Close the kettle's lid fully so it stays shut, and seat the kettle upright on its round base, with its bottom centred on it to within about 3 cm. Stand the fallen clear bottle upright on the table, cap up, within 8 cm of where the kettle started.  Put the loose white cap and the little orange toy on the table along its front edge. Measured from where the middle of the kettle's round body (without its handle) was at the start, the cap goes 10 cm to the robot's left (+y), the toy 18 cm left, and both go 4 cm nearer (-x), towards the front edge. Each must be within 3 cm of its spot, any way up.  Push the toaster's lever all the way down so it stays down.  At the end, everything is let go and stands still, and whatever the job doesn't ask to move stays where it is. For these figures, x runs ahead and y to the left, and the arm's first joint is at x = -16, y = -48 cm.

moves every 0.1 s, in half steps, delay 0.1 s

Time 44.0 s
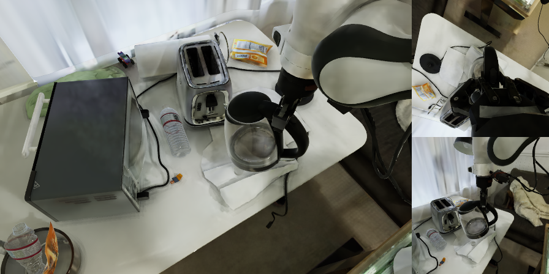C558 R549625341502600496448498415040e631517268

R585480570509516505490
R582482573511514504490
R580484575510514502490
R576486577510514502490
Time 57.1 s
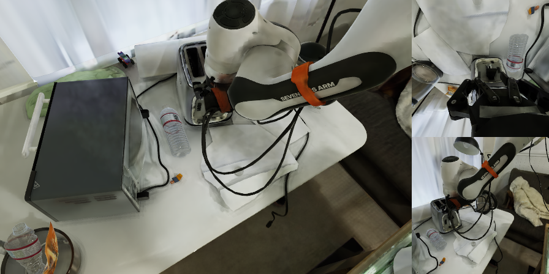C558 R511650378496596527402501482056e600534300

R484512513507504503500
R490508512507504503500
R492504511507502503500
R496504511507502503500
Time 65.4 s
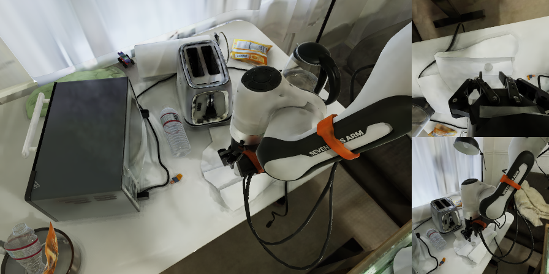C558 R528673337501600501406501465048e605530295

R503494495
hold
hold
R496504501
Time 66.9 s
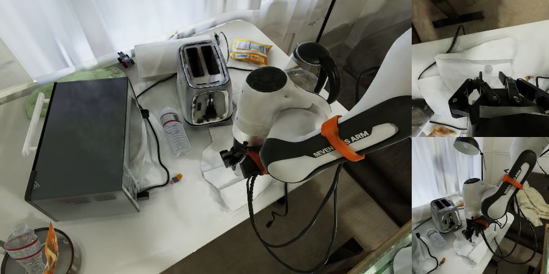C558 R529674336499600499407499464048e606529295

R499544506
R497534509
R496528511
R496522511
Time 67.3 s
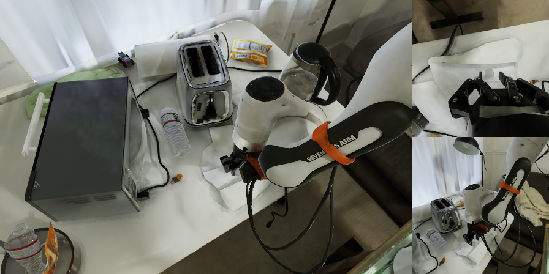C558 R529680335499600498407498464048e603532298

R495522509506500497500
R495522509506500497500
R495522507506500497500
R495516509505500495500
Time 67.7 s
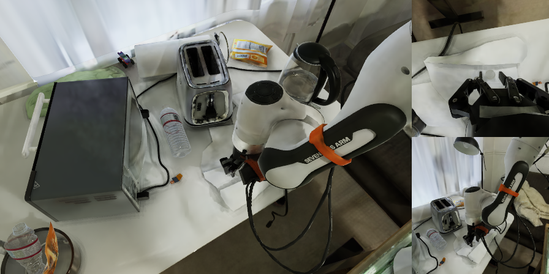C558 R529683335499600498407498464048e602534300

R495510509505500495500
R493506509506500497500
R495504509506500497500
R497502509506500497500
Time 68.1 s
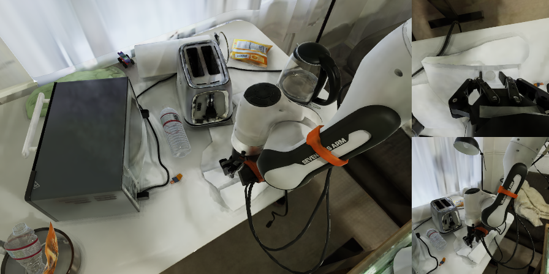C558 R529684335499600497407498464048e601535300

R497502509506500497500
R497502507
R498502502
hold
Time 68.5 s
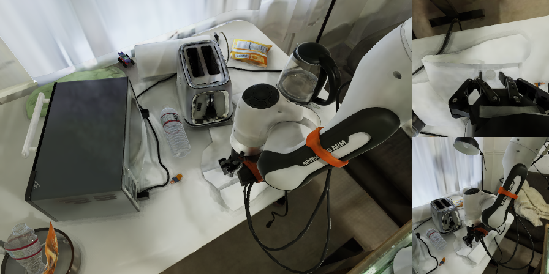C558 R529685336499600499407499464048e600535300

hold
hold
hold
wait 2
R500500500500500498460
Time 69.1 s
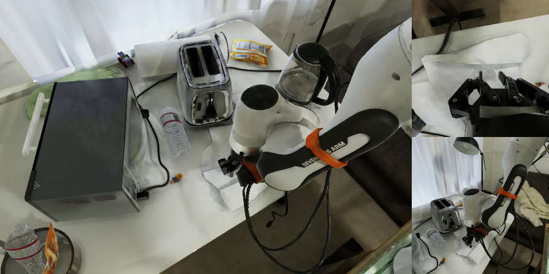C558 R529685336500600500407500464048e600535300

R500500500500500498460
R500500500500500498460
R502500498500500498464
R502500498500500498473
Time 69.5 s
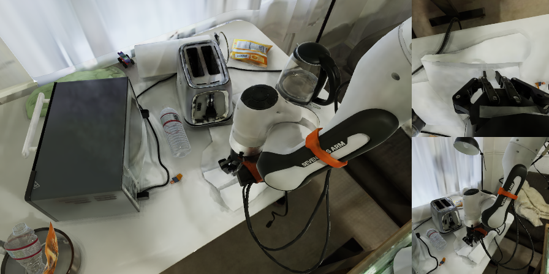C558 R529685336500600500407500464028e600535300

R502500498500500498473
R502500500500500498473
hold
hold
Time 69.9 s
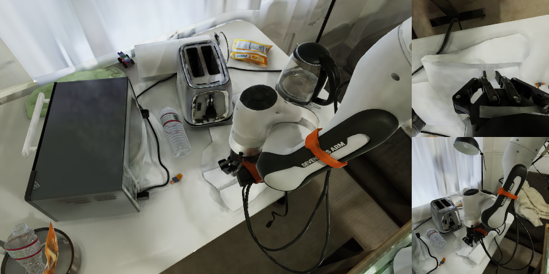C558 R529685336500600500407500464028e599535300

hold
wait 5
R498460500
R496420501
R478408485
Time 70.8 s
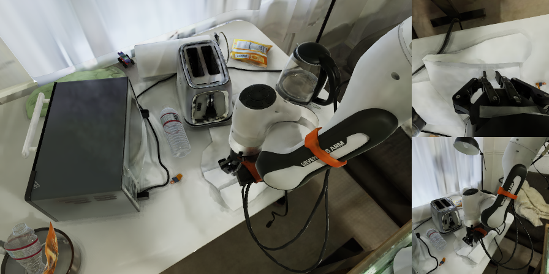C558 R529684337501600500407501464028e600535299

R462408465
R449436443
R439466428
R434488423494502503490
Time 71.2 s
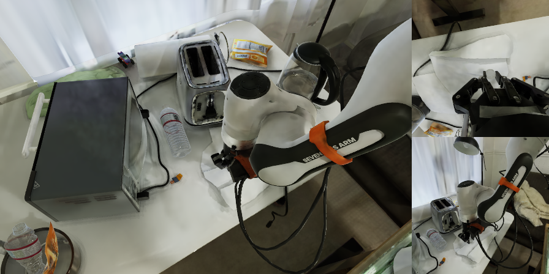C558 R522673334501600502407502463028e602531295

R430500424494504503490
R426506428494504503490
R423510433494502501490
R421510435
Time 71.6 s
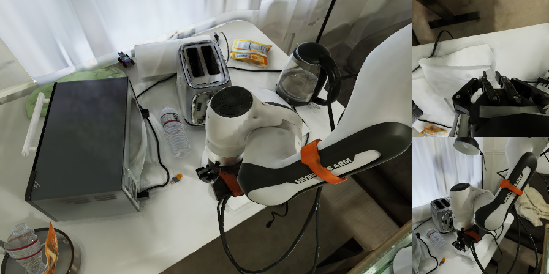C558 R513672323501600502407501463028e598532292

R420510437
R420510437
R420512437
R420512437
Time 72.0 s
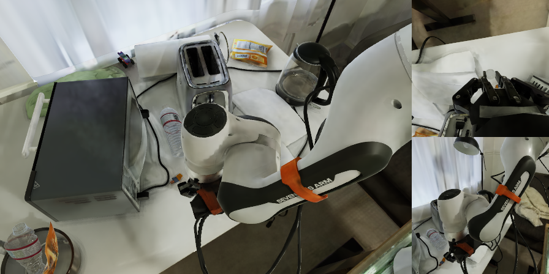C558 R501673314501600501407501464028e592536291

R420512437
R420512437
R418512440
R418512440
